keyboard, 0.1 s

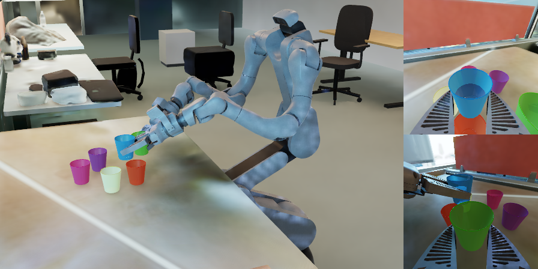R -250 698 1792, -52 48 -71, -81 0 59, 73. L -294 664 1667, -88 48 4, 4 -1 100, 75. Base. Camera 813, 0 34 94, 100 0 0

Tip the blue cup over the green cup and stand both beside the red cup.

R> a6 r1 s6 x11 L> s2 x11
